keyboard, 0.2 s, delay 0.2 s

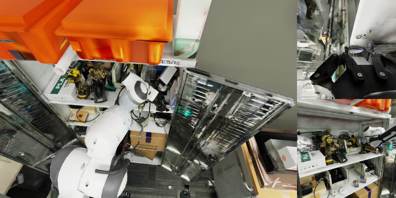R 121 766 535, 69 72 -5, 7 1 100, 42. Camera 1122, 0 79 62, 100 0 0

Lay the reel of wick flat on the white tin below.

> a26 r5 s4 q2 x40
